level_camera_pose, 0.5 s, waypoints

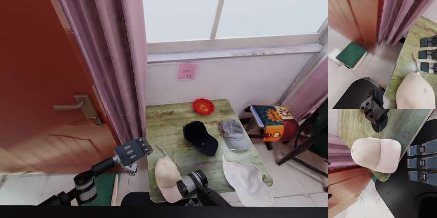R 147 947 212, -59 42 69, 33 -66 68, 81, tips -112 -53 139, -134 -143 137, -110 -163 137, -85 -183 129. L -167 862 346, -35 94 -3, 20 11 97, 114, tips -111 41 144, -162 176 127, -136 197 129, -110 216 121. Base. Camera 1077, 0 75 66, 100 0 0
R537737303441542569533434568081t500500500i500500500m500500500r500500500 L458715337465594497520511597114t500500500i500500500m500500500r500500500 B500500500

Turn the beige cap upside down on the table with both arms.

R533736304440538570534433566087t500501501i495495499m495494499r496495499 L459716337465594495518513597114 B500500501
